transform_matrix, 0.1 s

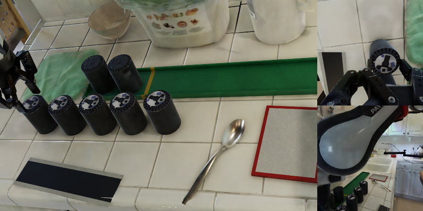R 548 478 96, 0 0 -100, 99 -13 0, 56. Camera 0 -202 708, 60 39 -70, 24 -92 -31
matrix: 0.128 0.992 0.001 0.548 0.992 -0.128 0.002 0.478 0.002 0.000 -1.000 0.096; gripper: 0.056

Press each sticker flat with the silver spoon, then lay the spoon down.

matrix: 0.089 0.996 0.000 0.547 0.996 -0.089 0.002 0.464 0.002 0.000 -1.000 0.114; gripper: 0.088
